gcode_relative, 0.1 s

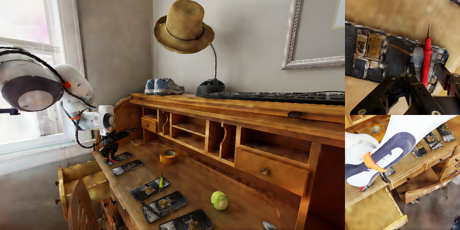R 641 176 194, 0 -1 -100, -97 -24 0, 32. Camera 232 -642 638, 78 60 -19, 61 -79 0

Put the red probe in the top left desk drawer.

G91 G1 X0.0 Y0.0 Z0.0 A0.0 B0.0 C0.0 S31.8
